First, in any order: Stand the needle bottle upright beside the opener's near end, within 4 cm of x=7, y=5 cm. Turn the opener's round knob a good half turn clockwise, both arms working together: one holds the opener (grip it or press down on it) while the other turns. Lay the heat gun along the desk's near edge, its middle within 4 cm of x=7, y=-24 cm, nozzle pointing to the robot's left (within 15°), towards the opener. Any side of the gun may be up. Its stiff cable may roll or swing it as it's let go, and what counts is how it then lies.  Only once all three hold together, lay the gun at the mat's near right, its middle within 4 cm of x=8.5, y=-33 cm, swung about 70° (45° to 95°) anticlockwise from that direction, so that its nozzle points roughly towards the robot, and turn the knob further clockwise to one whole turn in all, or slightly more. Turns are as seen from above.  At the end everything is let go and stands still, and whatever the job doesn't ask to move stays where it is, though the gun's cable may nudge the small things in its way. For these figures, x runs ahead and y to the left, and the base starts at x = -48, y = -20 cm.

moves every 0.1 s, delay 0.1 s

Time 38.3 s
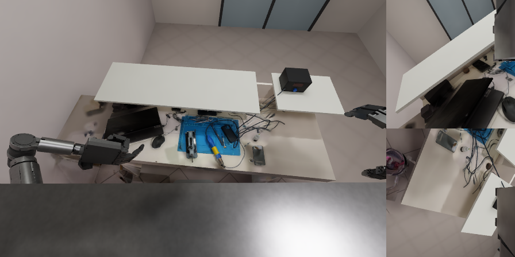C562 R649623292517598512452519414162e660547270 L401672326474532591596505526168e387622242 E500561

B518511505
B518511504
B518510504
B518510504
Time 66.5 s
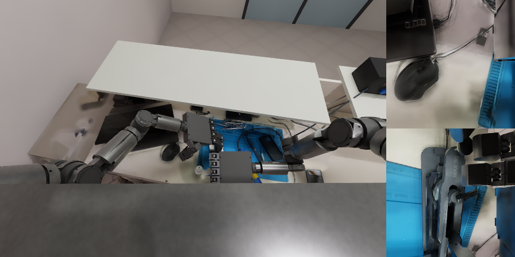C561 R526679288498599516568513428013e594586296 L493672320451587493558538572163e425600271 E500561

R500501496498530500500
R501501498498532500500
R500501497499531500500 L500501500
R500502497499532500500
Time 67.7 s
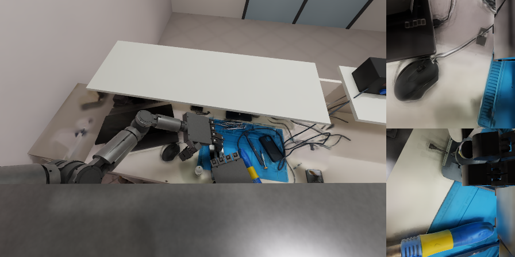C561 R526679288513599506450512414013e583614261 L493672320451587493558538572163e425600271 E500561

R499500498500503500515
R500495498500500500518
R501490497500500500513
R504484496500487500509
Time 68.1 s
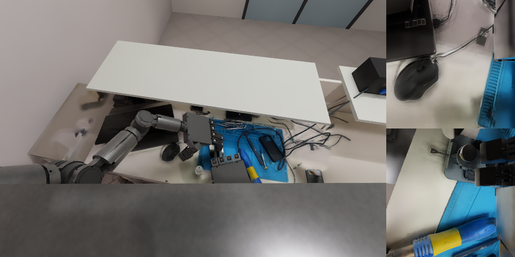C561 R526678287514599505444512418040e581614260 L493672320451587493558538572163e425600271 E500561

R507480496500474500500
R509488501500466500500
R506496503500461499500 L499501500
R507499506501457498500
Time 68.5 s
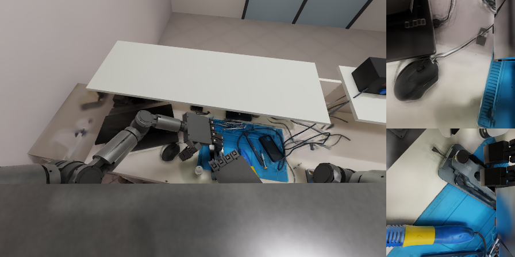C561 R526672285509599510483511402047e592607276 L493672320451587493558538572163e425600271 E500561

R506500507501454499500
R506500510502454499500
R505499511503454499500 L500501500
R503499511503456499500e474462517
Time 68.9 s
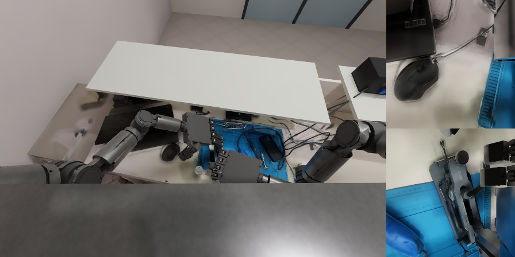C561 R528672285501599512549510414047e598586296 L493672320451587493558538572163e425600271 E500561

R500499510502459500500e469480505
R499500507502463500500
R497500507503469500500
R498500504502483500500
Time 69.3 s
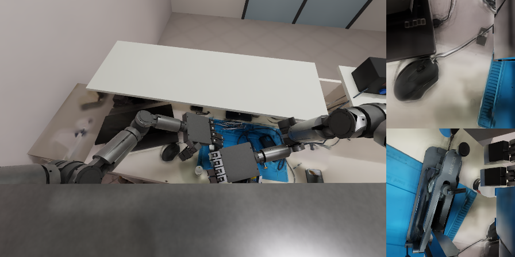C561 R529672289494599512589511455047e588577299 L493672320451587493558538572163e425600271 E500561

R498501502501496500500
L500501500
hold
hold
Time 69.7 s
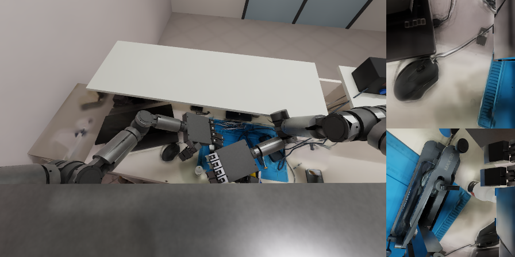C561 R528672289493599513593512464047e586579298 L493672320451587493558538572164e425600271 E500561

hold
R502508499500501501495
R503516498500501501495
R501516497499500500490
R498513498500500500492
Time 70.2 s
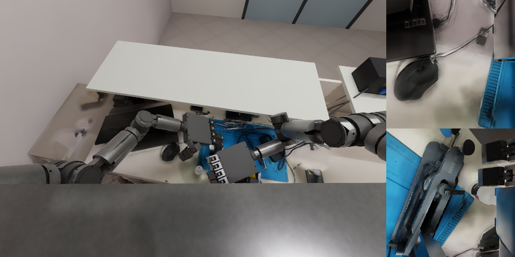C561 R529676288492599513592512464040e587583296 L493672320451587493558538572164e425600271 E500561

R498508498500500500484 L500501500
R498504498500500500486 L499501500
R498503499500500500486 L500501499
R498502500500500500491 L500501500
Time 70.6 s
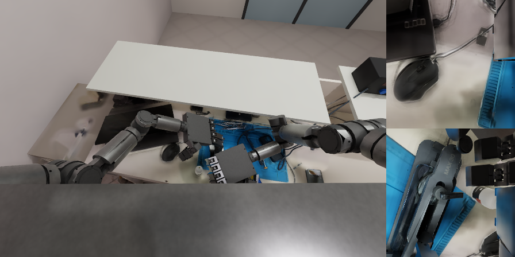C561 R528678288492599512592512463019e587587294 L493673320451587493558538572164e425600271 E500561

R498501500500509501500
R498501501500518501500
R498501501500524499500
R497500500500527499500
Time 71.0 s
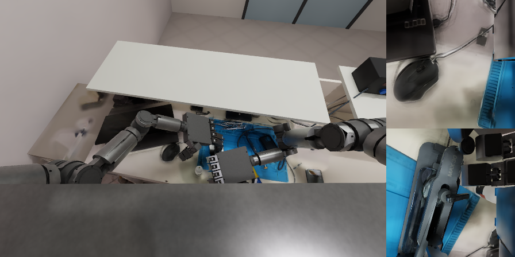C561 R527679288493599514584513448013e589586295 L493673320451587493558538572163e425600272 E500561

R498499499499525500500
R499500499498522500500
R500500500499512500515
R500499499499503500515 L500501499
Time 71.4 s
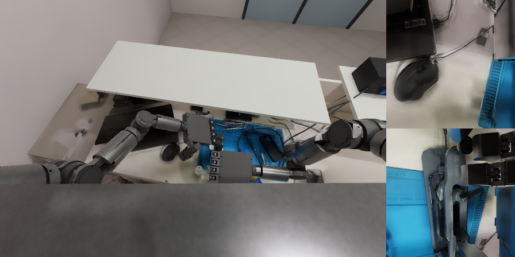C561 R526679288498599515563513423017e594586296 L493673320451587494558538572163e425600272 E500561

R501494500500500500519
R503490500500500500513
R505483501500485500509
R507478502500470500500
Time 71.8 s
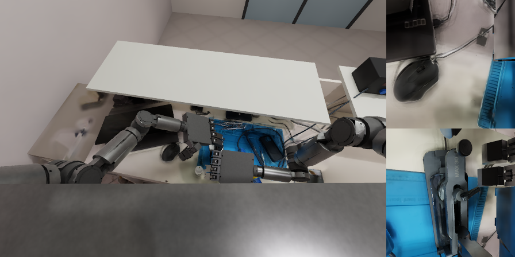C561 R527676287498599513565511425043e594584297 L493673320451587494558538572163e425600271 E500561

R505487507502466500500
R503497508502466500500
R501501504502480500500 L500501500
R499501503502495501500
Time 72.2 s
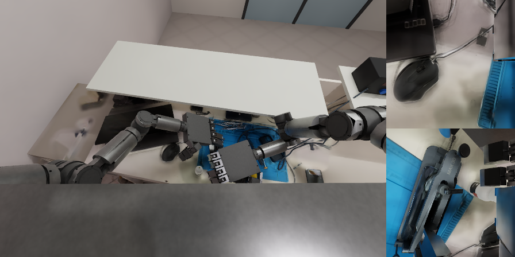C561 R529671289492599512591512461046e588579298 L493673320451587493558538572163e425600271 E500561

hold
hold
hold
hold
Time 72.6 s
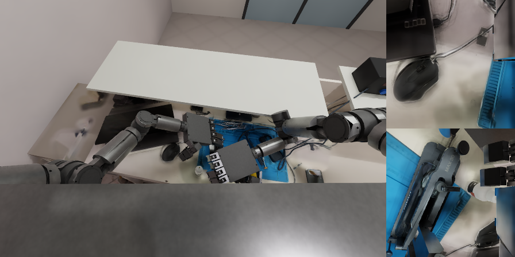C561 R529672289491599512592513464046e587579298 L493673320451587493558538572163e425600271 E500561

R508493502501500500513 L500492500
R516487504501501499513 L500484500
R532491510506501497512 L500480500
R545496514512501496507 L500477500
R552503515516503495507 L500481501e491501505
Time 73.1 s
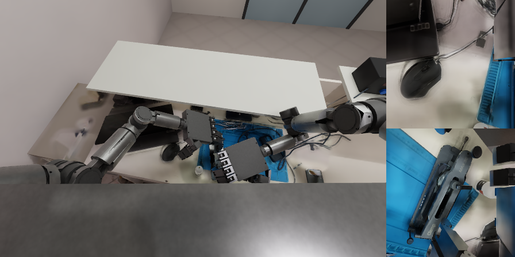C561 R539668292494598520592513464067e591573301 L493666320450587493557539572163e424600271 E500561

R555508516518503493505 L501484501e490500507
R548508512515502494500 L499492501
R539507510513502495500 L500498501
R527505506509502497500
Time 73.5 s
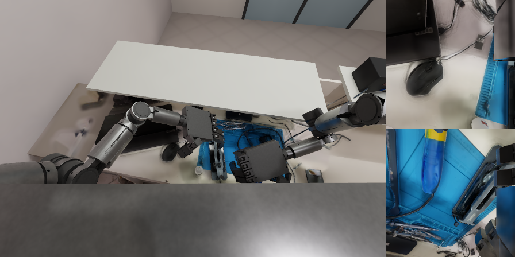C561 R559671298502590544592515465073e599567303 L493661319450587493557539572163e422601272 E500561

R517503504505501498500
R508502502
Le495500504
Le495500504
